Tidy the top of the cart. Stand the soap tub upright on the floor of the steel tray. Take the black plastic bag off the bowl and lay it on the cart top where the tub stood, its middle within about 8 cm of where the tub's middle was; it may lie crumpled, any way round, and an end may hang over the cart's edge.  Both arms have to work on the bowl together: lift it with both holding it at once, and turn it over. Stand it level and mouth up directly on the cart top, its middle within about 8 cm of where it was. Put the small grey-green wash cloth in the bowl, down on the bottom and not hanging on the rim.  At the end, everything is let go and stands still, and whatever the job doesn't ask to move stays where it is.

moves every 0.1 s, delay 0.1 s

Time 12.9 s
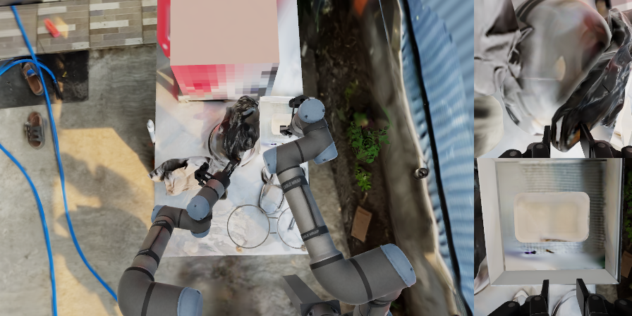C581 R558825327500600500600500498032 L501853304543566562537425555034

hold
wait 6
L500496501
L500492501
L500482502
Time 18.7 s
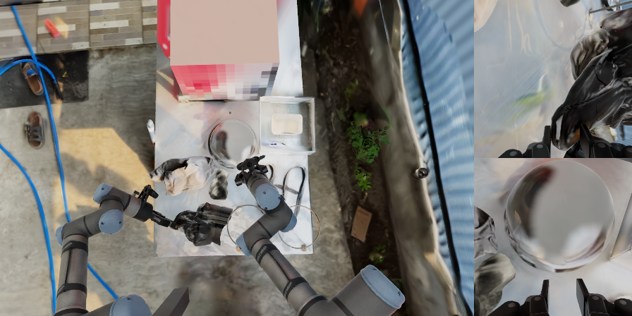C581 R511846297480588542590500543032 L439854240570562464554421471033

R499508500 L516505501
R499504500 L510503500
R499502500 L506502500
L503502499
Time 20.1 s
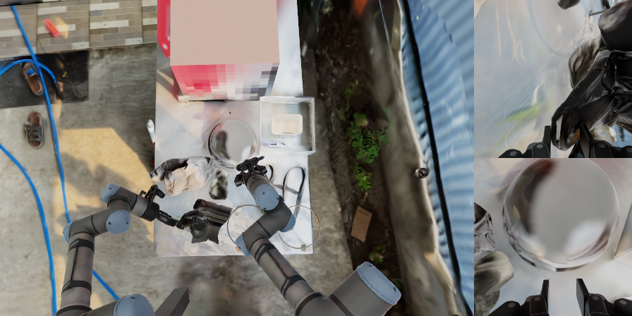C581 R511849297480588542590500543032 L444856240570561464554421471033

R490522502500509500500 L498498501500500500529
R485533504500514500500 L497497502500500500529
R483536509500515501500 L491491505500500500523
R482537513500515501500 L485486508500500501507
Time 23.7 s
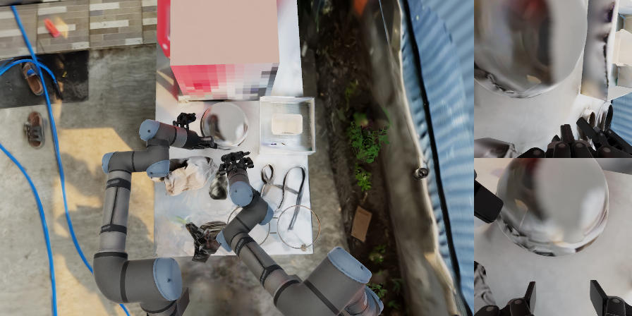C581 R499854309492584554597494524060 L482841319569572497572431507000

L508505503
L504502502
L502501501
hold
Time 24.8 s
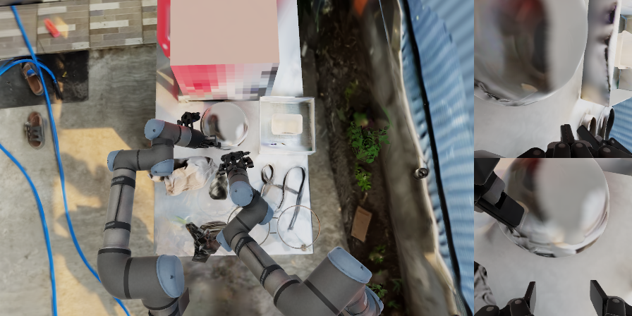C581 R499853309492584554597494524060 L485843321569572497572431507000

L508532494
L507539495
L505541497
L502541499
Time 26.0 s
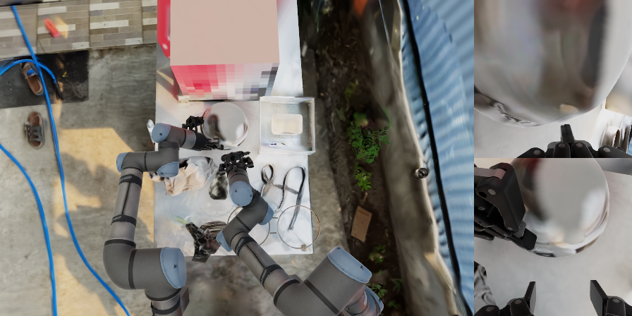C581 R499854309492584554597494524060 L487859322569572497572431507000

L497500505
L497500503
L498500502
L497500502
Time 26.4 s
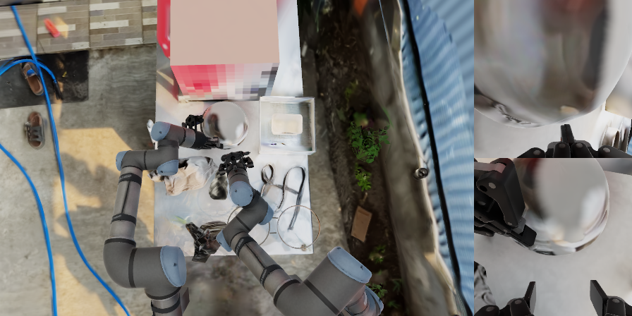C581 R499854309492584554597494524060 L487859323569572497572431507000

L497500502
L497500502
L497500502
L497500502
L497500502
L497500502
L497500502
L497500502
L497500502
L498499503
L498497504
R501500501 L498495504
R501501502 L498492505
R501503506 L498489505
R502506510 L498486506
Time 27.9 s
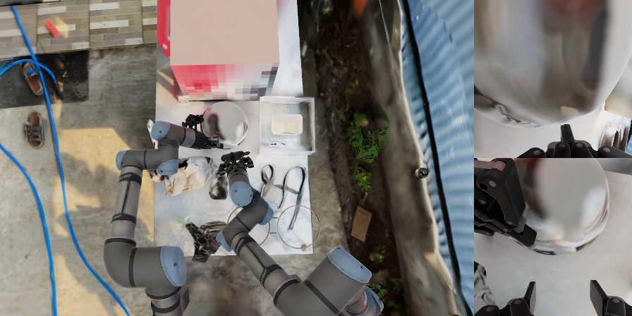C581 R499854309492584554597494524060 L487859323570572496572431507000

R502509517500500501512 L498482506
R503512522501500501512 L498478507
R504515527501500501520 L498476508
R504517530501500500520 L497475509
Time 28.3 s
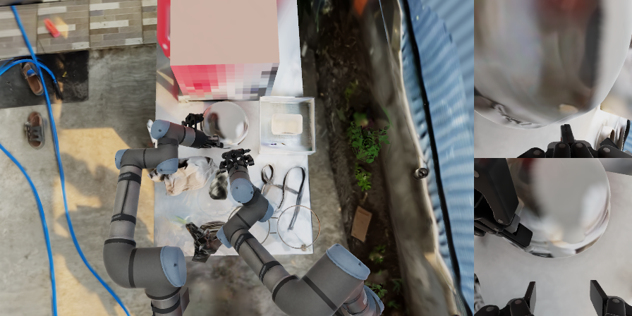C581 R500856312492584554597495524064 L487856323570572496572431507000

R504517530500500500518 L497475509
R504517529500500500513 L497476510
R504514524500500500510 L497478510
R503511519500500500507 L497481509
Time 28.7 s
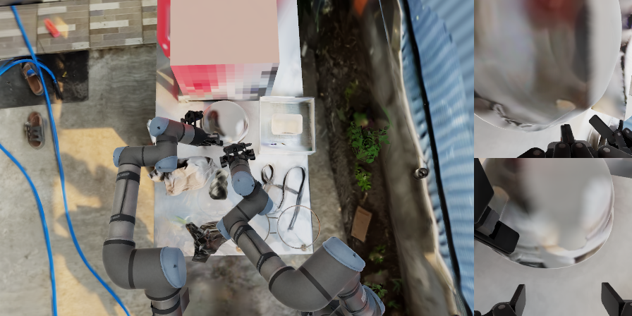C581 R501860319492584554597494524082 L487851325570572496572431507000

R502507513 L497485508
R501504508 L497490506
R500502505 L497493505
R500501503 L497495504
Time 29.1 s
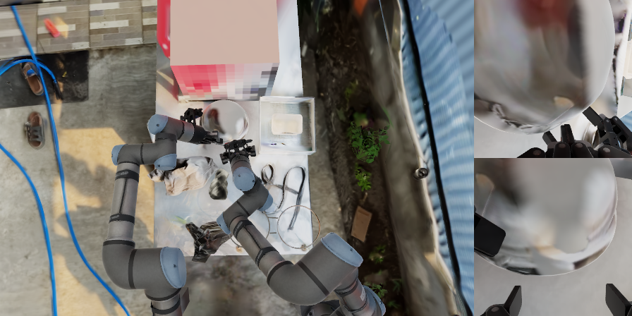C581 R502862323492584554597494524087 L487848326570572496572431507000

L497496503
L497497503
L497498503
L497498503
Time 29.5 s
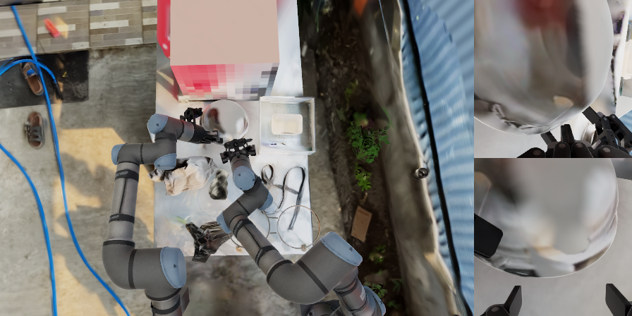C581 R502862323492584554597494524087 L487847326570572496572431507000

L497498503
L497498503
L497498502
L497499502
L497499502
L497499502
L497499502
L497499502
L497499502
R500499502 L497499502
R500500504 L497499502
R499501509 L497499502
R499502514 L497499502
R499504517 L497499502
R500506518 L497499502
R500505515 L497498502
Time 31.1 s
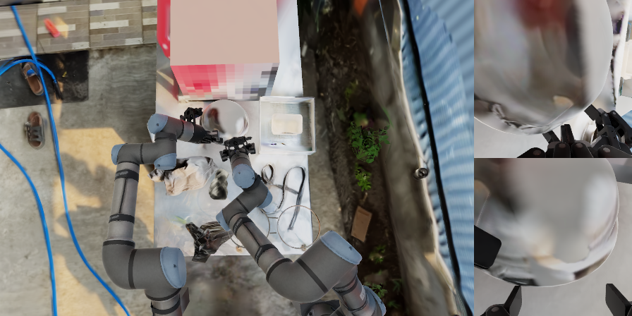C581 R501862326491583554597495524087 L487847326570572496572431507000

R500504511 L497498501
R501503507 L492495499
R501501505501499499500 L488492496
R500492508504495496500 L475479494
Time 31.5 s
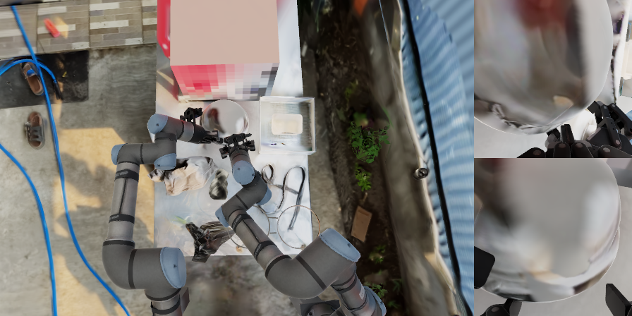C581 R501862328491584554597495524087 L487847326570572496572431507000

R500483511508490493500 L465468493
R497470517514483488500 L457460495503500502500
R495460520518476484500 L451456497506500504500
R492455522520471480500 L454462501513500509514
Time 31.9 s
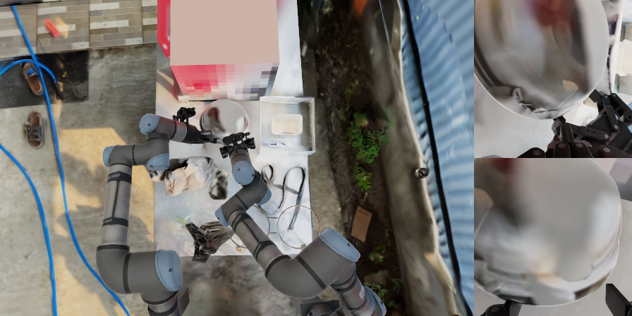C581 R501859331491581558594488531087 L480841325569572497572431506000

R491454522521468476500 L459469505520500514508
R490454523521467474500 L465477508526500518515
R488454523521466473500 L470483510531500521515
R485454523521466473500 L472486512533500523510
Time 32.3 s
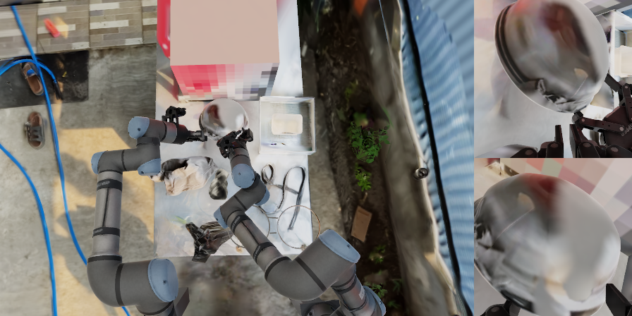C581 R499849336489572569580465550087 L470834326562578508579438497011

R484454523521466473500 L474488512535500524512
R482456521521467473494 L475488512535499524514
R482458519522467473494 L476488512535499524513
R481461517524468474481 L476488512535499524514
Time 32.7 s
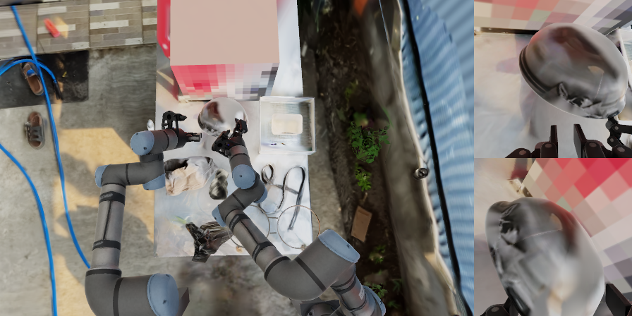C581 R494837341483562576553440560087 L463832329546583531589458482021

R481462514525468475481 L476487512535500524513
R482465513527468478467 L476487511536500524515
R484467513527467480469 L476487511536500524514
R486472514527468486460 L478487511535500524514
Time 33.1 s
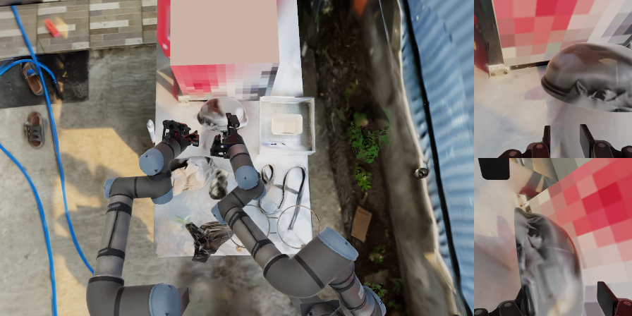C581 R490828344472550582522420556071 L458830332529578555595483473034

R488475516526469491465 L479488511534499523513
R492480518522473497463 L486492511528499519509
R494484519518476501470 L492499511522499516508
R497489519513481503474 L502504511515499511500
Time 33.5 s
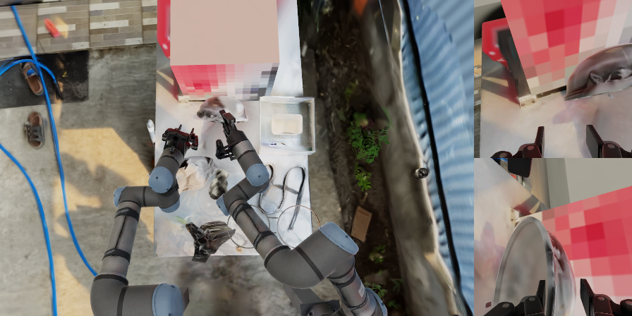C581 R486821348454536581502409541037 L453827336515564575596509473047

R499492518509485503480 L510509511509500507500
R500495518506489503475 L515513512505500504500
R501497518504491502479 L518514513
R502498517502493502482 L519514513
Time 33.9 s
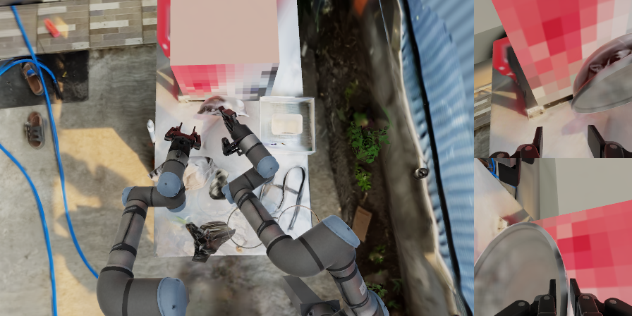C581 R485818352442527577500406533016 L454828338511557581595519474050

R502501516501493501486 L520514513
R502502514500495501488 L517512511
R501501512500496501493 L514510509
R502501509500497501493 L509507506
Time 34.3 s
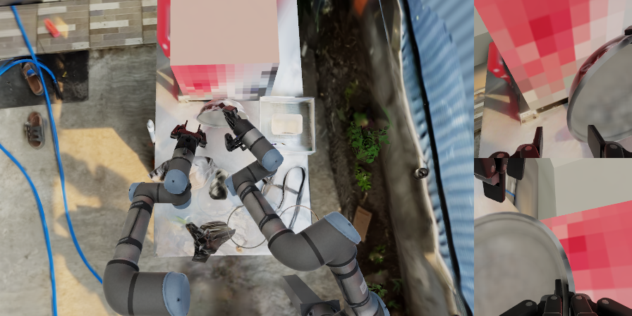C581 R486817356438525574499405532007 L459832341511557582595519474050

R501501506500498500493 L505505504
R501501503 L503503502
R501501502
R501501502
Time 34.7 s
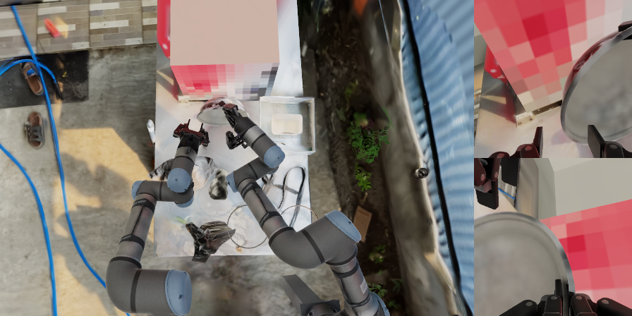C581 R486817357436525573499405532007 L461833342511557582595519474050

R501501502
R501501501
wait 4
L501502503499499500500
L502504507499497499500
L504507515499496499488
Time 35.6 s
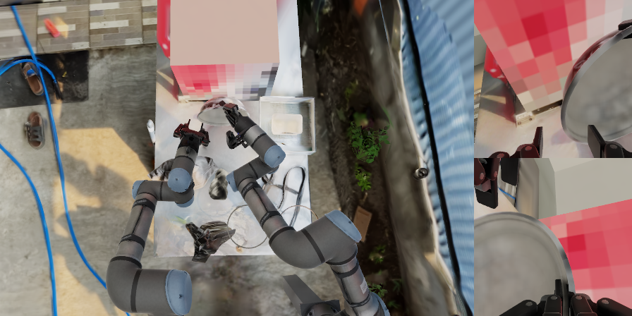C581 R486817357436525573499405532007 L461833343510557582595519475050

L506510522499495499488
L507511528499496500482
L507511531499497500482
L506509528499498500460
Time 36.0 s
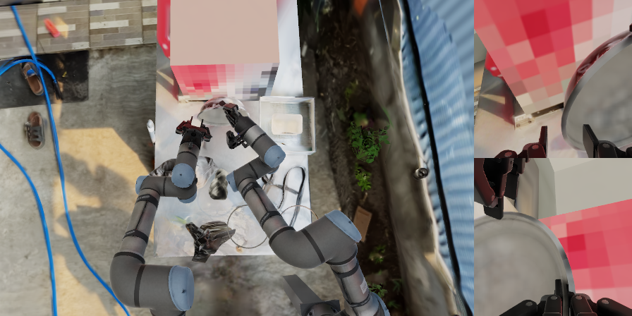C581 R486817357436525573499405531007 L462835347508558581596519478039

L505507523500499500462
L503505516500499500467
L502503510500500500468
L501502505500500500482
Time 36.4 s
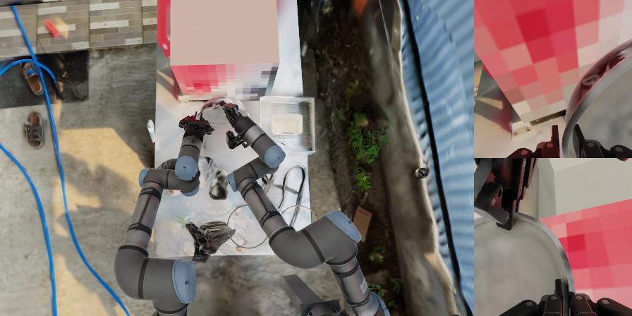C581 R486817357436525573499405531007 L463837353507558581596519479014

L500501503500500500490
L500501501500500500490
L500501501500500500490
hold
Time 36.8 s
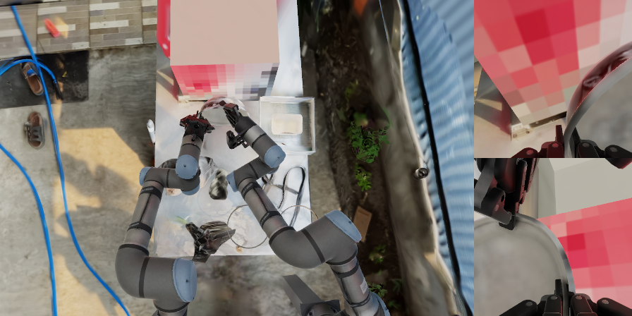C581 R486817357436525573499405531007 L464837354507558581596519479011

R499497499 L500497499
R499494498 L500494498
R500486495496499500493 L501486492496500499490
R500479492492499499493 L502479486492499499490
R500472487484498498493 L503471476484499497490
R501468484478498497493 L505466467477498496490
R501471479469497496493 L506467456469497495490
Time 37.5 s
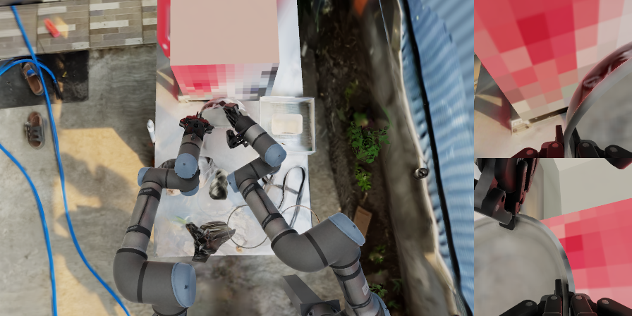C581 R486814356436531571498407538007 L464834351507563577596516478011

R502475475462497495493 L508468447462497494490
R502486470456496494493 L509475439456496493490
R502495466451496493493 L510480432452496492490
R503509460448496493493 L511489426448496492490
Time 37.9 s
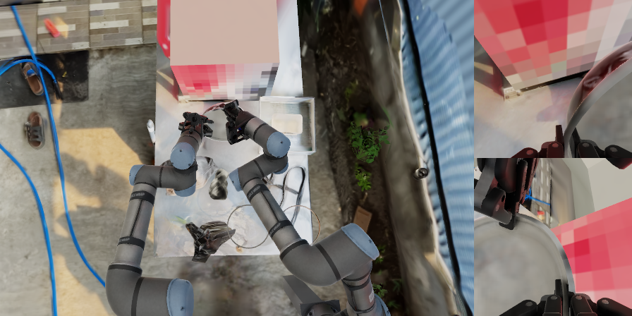C581 R487810351437553556492423563007 L465828340508583555597505478011

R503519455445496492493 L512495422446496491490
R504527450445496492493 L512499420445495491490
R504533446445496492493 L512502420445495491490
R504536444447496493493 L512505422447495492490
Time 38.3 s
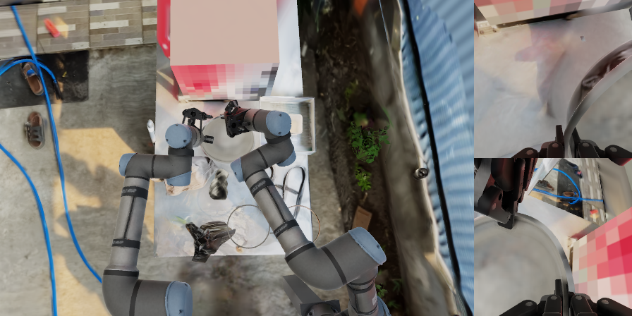C581 R488815341440576525485459590007 L468827322514598514598489483010

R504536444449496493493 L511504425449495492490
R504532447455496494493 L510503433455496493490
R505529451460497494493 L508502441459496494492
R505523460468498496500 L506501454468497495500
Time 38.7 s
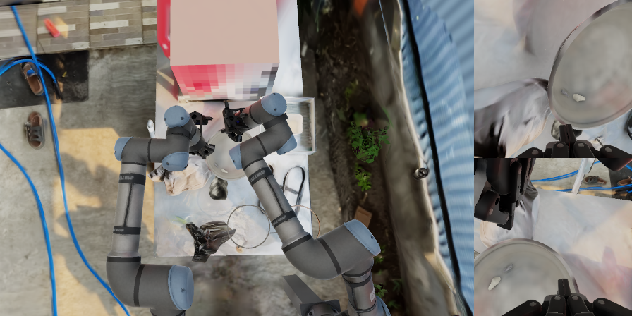C581 R489824328445583488480501598001 L471829304520594473597477494001

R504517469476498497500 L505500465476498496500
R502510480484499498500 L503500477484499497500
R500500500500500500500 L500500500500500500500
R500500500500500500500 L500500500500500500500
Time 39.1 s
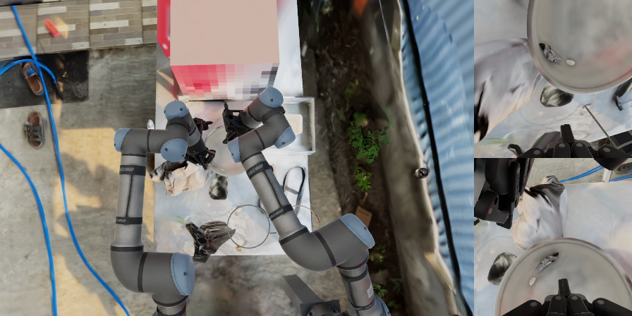C581 R490829320448580469479524595000 L472829295524585453596473501000

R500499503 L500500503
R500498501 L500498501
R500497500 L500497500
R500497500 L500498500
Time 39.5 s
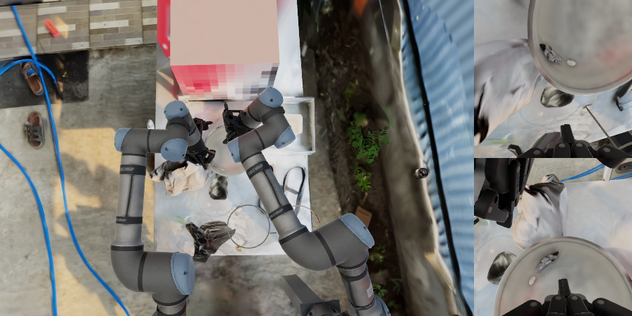C581 R490830320449580469479523595000 L472830296524585454596473501000

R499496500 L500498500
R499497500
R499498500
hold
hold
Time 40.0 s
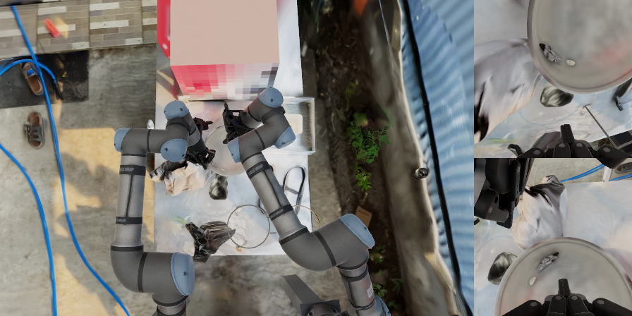C581 R490829320448580470479523595000 L472829296524585454596473501000

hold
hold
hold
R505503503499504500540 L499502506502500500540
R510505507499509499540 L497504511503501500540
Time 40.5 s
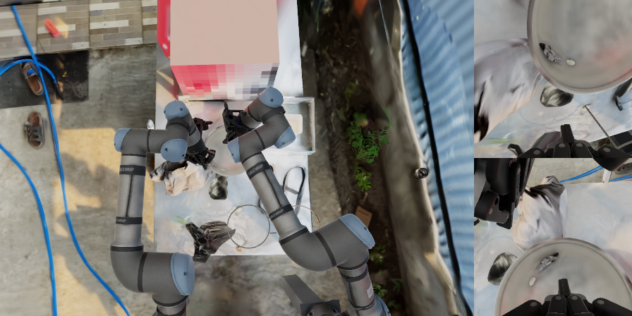C581 R490829320448580470479523595000 L472829296524586454596473501000

R523509515498520498540 L494508525507502499540
R536513523497529497540 L491512538510503499540
R546517529497538496529 L487517550513504498526
R554520533496544496513 L485519558515505498511
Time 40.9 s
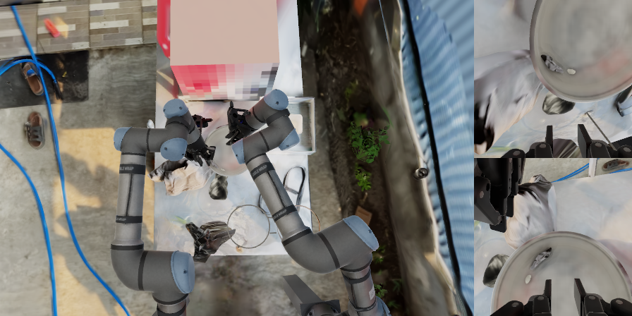C581 R494831323446580476493524597034 L471830300524588458596473498035

R557521535496547496500 L484520561515505498500
R558521535496548496500 L484521562516505498500
R550517530497541497500 L487518553513505499500
R541514524497534497500 L489515543511504499500
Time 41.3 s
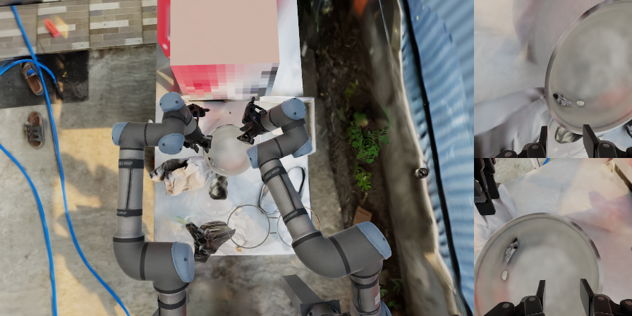C581 R506836331443582494530527592040 L468834315524592469596472491040

R528509516498523498500 L492511529507503500500
R518506510499514499500 L495508518504502500500
R510503506499507499500 L496505510
R506501503500504500500 L498504504
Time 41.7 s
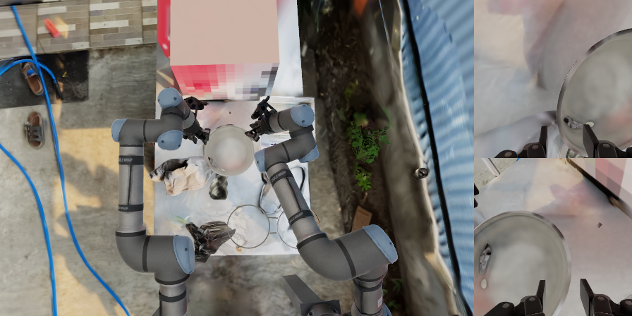C581 R514839336445583505550528582040 L466837323523594475595473486040

R504501502 L498503502
R503500501 L499503501
R502500501 L499503500
L499502500
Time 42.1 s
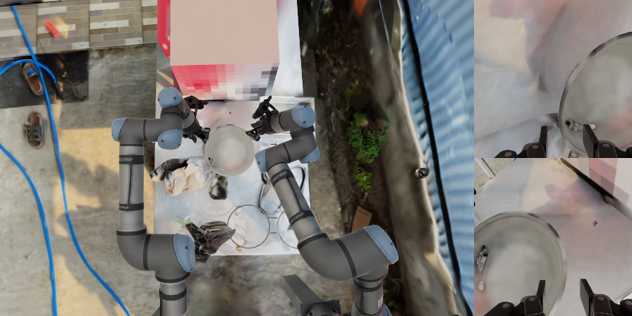C581 R515839336445583507552528581040 L466837324523594475595473486040

hold
hold
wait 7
R498503501 L501502499502499499500
R496506501 L502505498504499499500
